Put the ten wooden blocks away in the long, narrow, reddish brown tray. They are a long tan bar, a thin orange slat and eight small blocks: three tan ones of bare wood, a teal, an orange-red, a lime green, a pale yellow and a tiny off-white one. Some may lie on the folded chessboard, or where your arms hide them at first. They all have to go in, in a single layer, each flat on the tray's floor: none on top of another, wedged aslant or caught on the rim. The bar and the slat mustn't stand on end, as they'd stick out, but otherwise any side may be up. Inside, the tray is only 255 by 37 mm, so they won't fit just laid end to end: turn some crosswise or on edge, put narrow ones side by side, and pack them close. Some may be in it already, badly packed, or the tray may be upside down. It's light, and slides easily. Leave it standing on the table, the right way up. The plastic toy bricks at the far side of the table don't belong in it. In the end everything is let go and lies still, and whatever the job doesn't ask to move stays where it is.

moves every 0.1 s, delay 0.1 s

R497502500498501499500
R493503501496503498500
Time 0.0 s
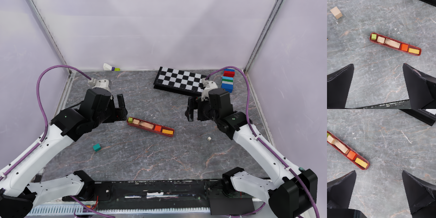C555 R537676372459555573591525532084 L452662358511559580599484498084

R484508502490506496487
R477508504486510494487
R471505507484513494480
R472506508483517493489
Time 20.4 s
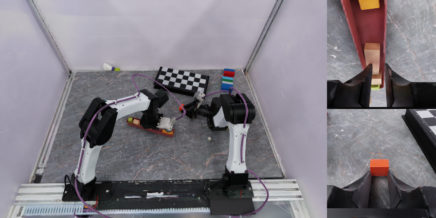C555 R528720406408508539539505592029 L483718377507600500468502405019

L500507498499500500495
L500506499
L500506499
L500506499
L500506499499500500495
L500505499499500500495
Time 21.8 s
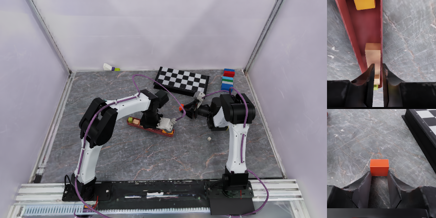C555 R528720406408508539539505592029 L483718376507600499467501405011

L501503501
L501503501
L500500500
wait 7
R500500500500500500517
R500500500500500500517
R500500500500500500515
hold
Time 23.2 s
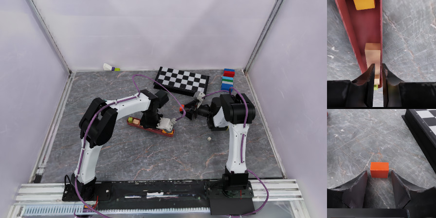C555 R528720406408508539539505592045 L483718376507600499467501405010

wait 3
R500494501502500500500 L501493501502500498500
R500488503504500500500 L503485503503500497500
R500477505507500500500 L504478504505500495500
R500466507509500500500 L505470505507500494500
R500460508511500501500 L502467506507498494500
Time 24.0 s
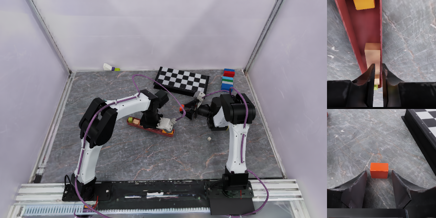C555 R528717406408507539539503592045 L483718376507600499467501405009

R500461507511500501500 L499464508507497493500
R500472504508500500500 L487461511506492493511
R499479502506500500500 L474459512504487494511
R500483501505500500500 L470462511502486494508
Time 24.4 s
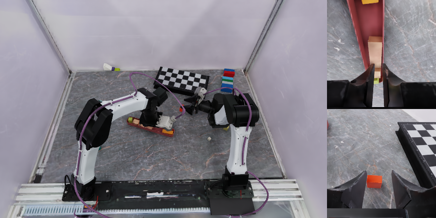C555 R528709408408504539539496592045 L482713377510599503469506405015

R499484499503502498500 L464463511501483495512
R498485498501504496500 L462465508500483495511
R498485496500506495500 L461466505500482495508
R497491491496509493500 L457466506500481495512
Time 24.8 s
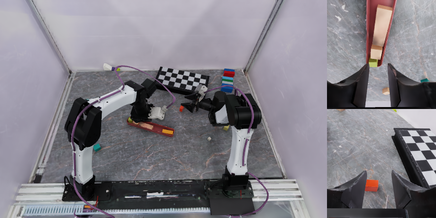C555 R529702409410503543542491590045 L470705381513599505486507401030

R493502486492511491500 L456466506500480495511
R493509484489512490500 L458468506500480494508
R494511485488513488494 L458471506500480494512
R497513485487515488494 L458471507501480494511
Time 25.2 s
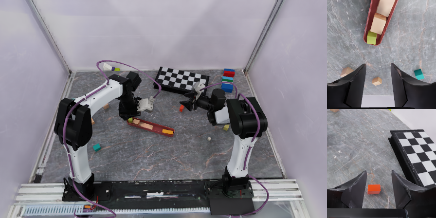C555 R526698407414510549549492587045 L457701383514599506503505400043

R499515485486515488495 L461471507502481494508
R499517483485515488500 L460471507502481494508
R500519483484516488500 L460470509503481494507
R501520483485515488500 L462470509504482494505
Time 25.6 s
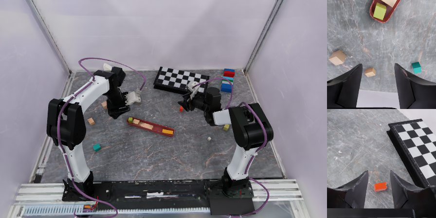C555 R523697404423524559560494580039 L441699385515599506524502403059

R501519482485515489495 L461469512505481494500
R502518483484516489495 L461469514506480493500
R502515484485516490500 L464469514507481494500
R501511485485516491500 L462472515507481494500
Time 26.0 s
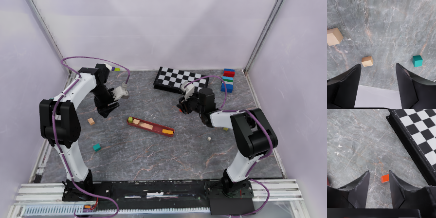C555 R522701399434540564569496573035 L427697387517598509543501410059

R500505488486517492500 L461476514506481494500
R499501491488516493500 L465478514506482495500
R498501489486518493495 L468485513506484495500
R498503486484520493495 L472492513505485496500
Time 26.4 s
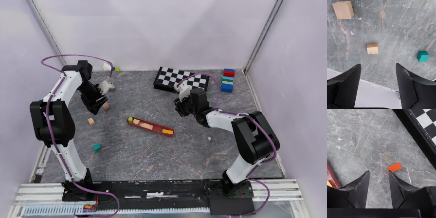C555 R521702396445552566576498565034 L415694389518597514556501417059

R498504483481522492494 L483496511504490496500
R499505481480523492500 L490498512504493497500
R500508480479524492500 L496496511505496498500
R502514478477524491500 L500494511505498498500
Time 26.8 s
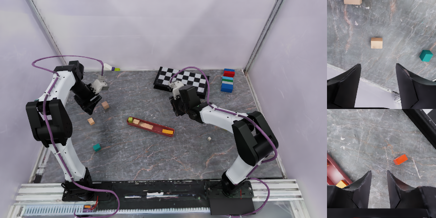C555 R517700393459564566586501552028 L409695389519597515564500423059

R503522476475524491500 L500493509505498498500
R504525473474524491500 L499493508504498498500
R504524472474524492500 L499493507504498499500
R503521472475524492500 L499493507504498499500
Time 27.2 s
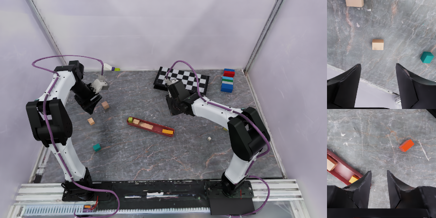C555 R515701389475577558594505533028 L410695389519597516564500423059

R501520472475524493500 L499493507504498499500
R502520471475523494500 L499493505503498499500
R502521469475523494500 L498493504503499500500
R502520468474523495500 L499493504
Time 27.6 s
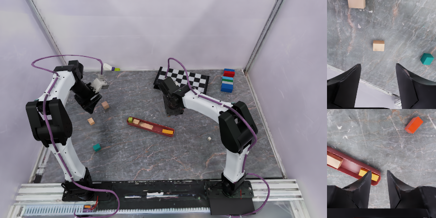C555 R514704385488589545599507513028 L409695390520596517565500424059

R499519468474522496500 L500494504
R497519467474522498500 L500494503
R497519466474521499500 L500496501
R497519467476519499500 L500497500
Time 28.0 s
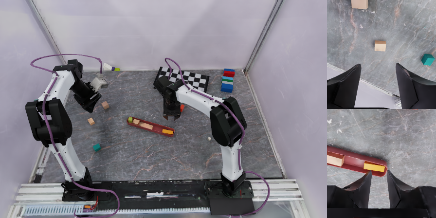C555 R513707380496596528599506492028 L409695391520596519565502424059

R498516472479516499500 L500497500
R500516477483513499500 L500497500
R501515481486510499500 L500497500
R501516483488508499500 L500497500
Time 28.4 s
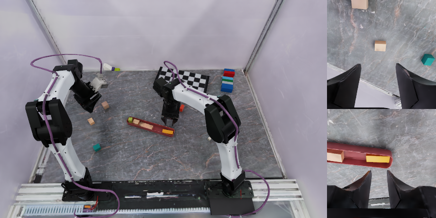C555 R511710374497599513597506477028 L409695391520596519565502424059

R501515486489507498500 L500497500
R502517488491505498500 L500497500
R503517489492504497500
R504514491493503497500
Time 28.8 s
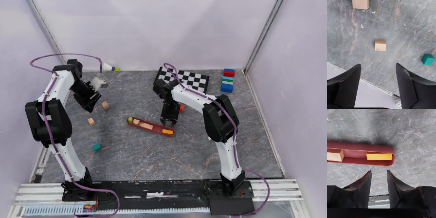C555 R510712373497600509596506473028 L409694391519596520565502424059

R505513491494502497500
R505513491494502497500
R505513492494502497500
R505513492494502497500
R506513492494502496500
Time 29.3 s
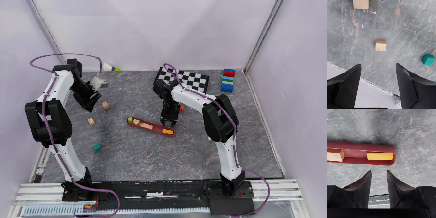C555 R510712372496600508596506472028 L409694391519596520565503424059

R506511492495501497500
R505507493496501497500
R505503495497501498500
R504502496
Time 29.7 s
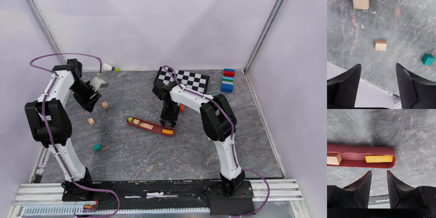C555 R510715371498600505596503471028 L409694391519596520565503424059

R503502497
R502501498
hold
hold
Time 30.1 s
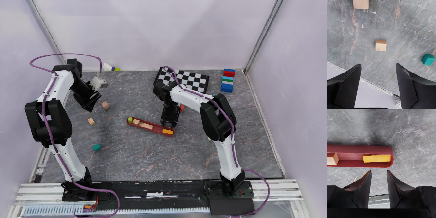C555 R511715371499600503595502470028 L409694391519596520565503424059

hold
hold
R501503500500500500491
R501505500499500499491
R502508499499500499487
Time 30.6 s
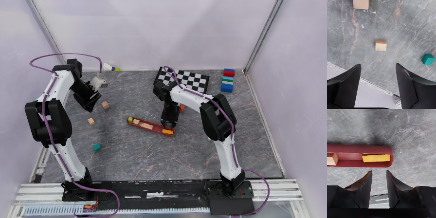C555 R511716371499600503595501470023 L409694391519596520565503424059

R502509500498500499493
R501508501499500499495
R501508501499500499500
R500508501499500499500
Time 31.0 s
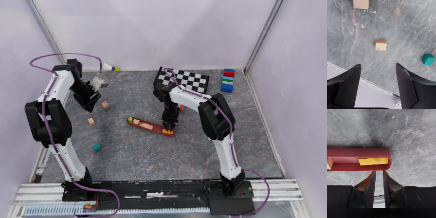C555 R512718370501600500595499470013 L409694391519596520565503424059

R500506501
R500507501499500499500
R500507501
R500508501499500499500
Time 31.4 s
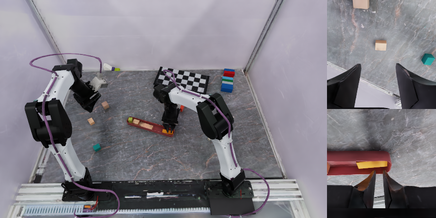C555 R513720369503600498595497470013 L409694391519596520565503424059

R500507501
R500506502500500499500
R500505502
R499504502500500500500
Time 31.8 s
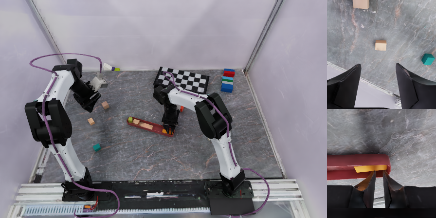C555 R513722369504600497595495470013 L409694391519596520565503424059

R500505502
R500505502
R500504502
R500504502
R500504502
R500504502
R500500500
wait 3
R500500500500500500511
R500500500500500500511
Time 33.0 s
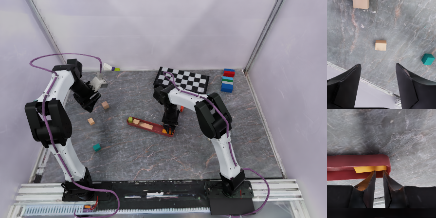C555 R513723369504600496595495470015 L409694391519596520565503424059

R500500500500500500508
hold
hold
hold
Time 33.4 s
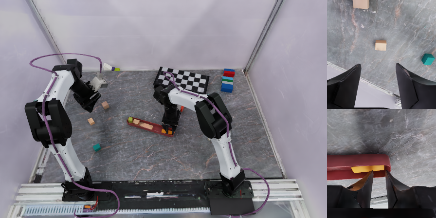C555 R513723368504600495595495469022 L409694391519596520565503424059

R500501501501500500513
R500501501501500500513
R501502501501500499511
R503502500
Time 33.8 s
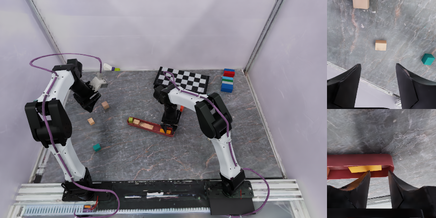C555 R512722369502600496595497469033 L409694391519596520565503424059

R504502500
R504501500
R505501500
R504501500500499498513
R504501500500500498513
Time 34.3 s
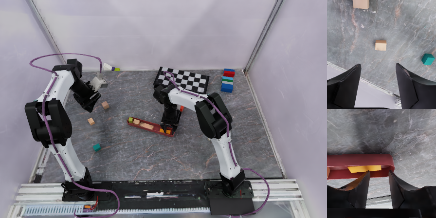C555 R512722369502600496595497469037 L409694391519596520565503424059

R504501500500499498511
R505501499500499497500
R505501499500499497500
R506502499500499497500
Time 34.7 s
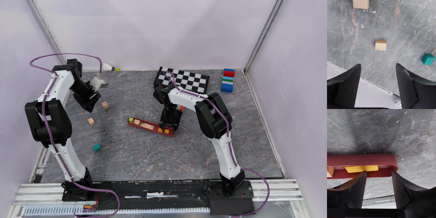C555 R511722369501600496595498469046 L409694391519596520565503424059

R506501499500499497500
R506501499500499497500
R505501499500499497500
R505501499500499497500
R506501499500499497500
R500500500500500500500
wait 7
R500498500
R500497501501500501500
R498494502502500502500
R496492504503500503500
R491491506505499504508
R488490508506499506508
R488490508506499506506
R488491509506499506510
R486491510507499507509
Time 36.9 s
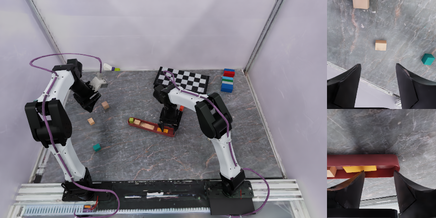C555 R511722370500600497595499469054 L409694391519596520565503424059

R484492511508499508507
R483492510508499508509
R481493512508499508508
R480493512508499508506
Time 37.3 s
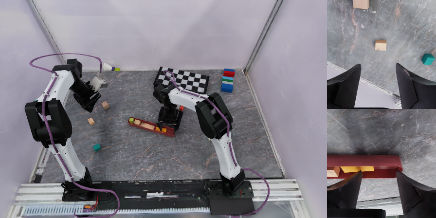C555 R510723371498600500595502469066 L409694391519596520565503424059

R482493510507499508500
R483493509507499507500
R484493508506499507500
R484492508506499507500
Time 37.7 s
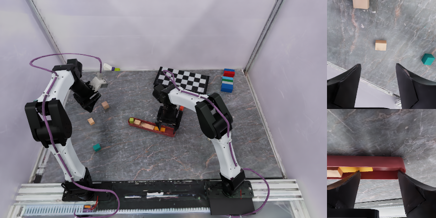C555 R509723372497600501595503469069 L409694391519596520565503424059

R484492508506499507500
R484492508506499507500
R484492508506499507500
R484492508506499507500
R484492508506499507500
R484492508506499507500
R484489509507499507500
R483486509508499508500
R482479511509499509492
R480473512510499510492
R476473513509498510483
R475472513508498509488
R473472513508498509492
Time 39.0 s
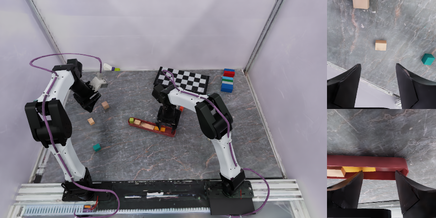C555 R508723372495600503595505470055 L409694391519596520565503424059

R472473513507498508490
R473478510505498508491
R475482508503499507493
R478486505501499506500
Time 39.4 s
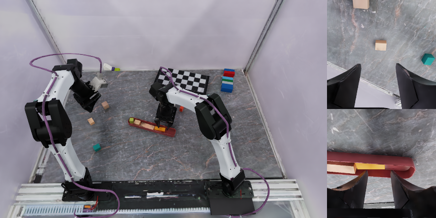C555 R504720375493599508595509472041 L409694391519596520565503424059

R480486504501499506500
R481486503501499506500
R482484502502499506500
R483483503502499507500
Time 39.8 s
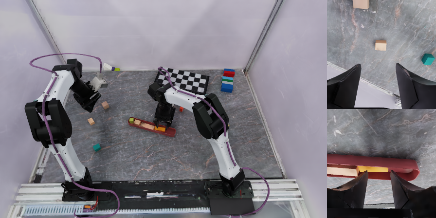C555 R503721376494600507596508472041 L409694391519596520565503424059

R483482503502500507500
R483482503502500507500
R483482503502500507500
R484482503502499507500
R485483503502499507500
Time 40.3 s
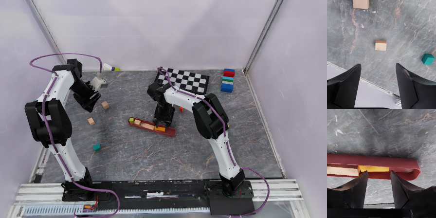C555 R502721376494599508596508472041 L409694391519596520565503424059

R489488500501499505500
R493491499500500504500
R496493499
R498493500
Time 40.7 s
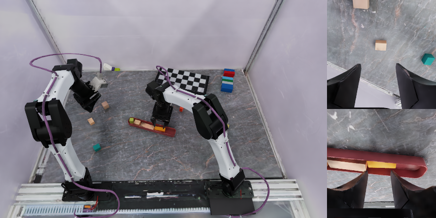C555 R499719376490599508595512472041 L409694391519596520565503424059

R499494501
R500494502
R500494502
R500494502
R500495502
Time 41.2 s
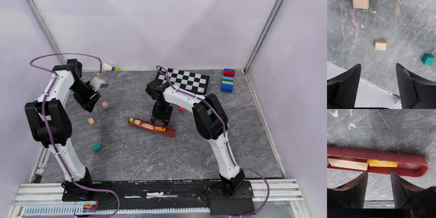C555 R498718376489599508595513472041 L409694391519596520565503424059

R500496502
hold
hold
R502502500
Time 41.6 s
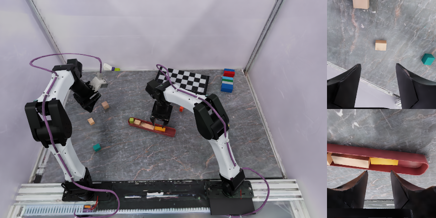C555 R498717376488599509595514472041 L409694391519596520565503424059

R502502500
R502502500
R501502500
R501502500
R501502500
R502504500500500499495
R502505499499500499495
R502507498499500498491
R503509498499500498494
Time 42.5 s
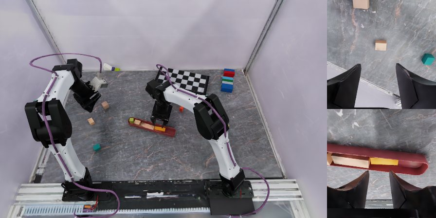C555 R498717376488599509595514472035 L409694391519596520565503424059

R503512497499499497492
R504514497498499497500
R504516496498499496500
R505518496497499496500
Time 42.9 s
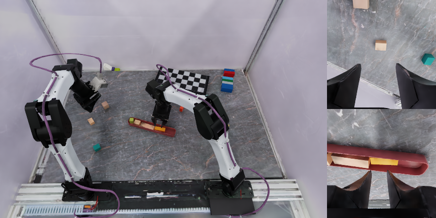C555 R498717376488599509595514472028 L409694391519596520565503424059

R505520495497500496500
R505521495496499496500
R505522495496499495500
R505523495496499495500
R505523495496499495500
R505523495496499495500
R505523495496499495500
R505523495496499495500
R504520495496500496500
R503513496498500498500
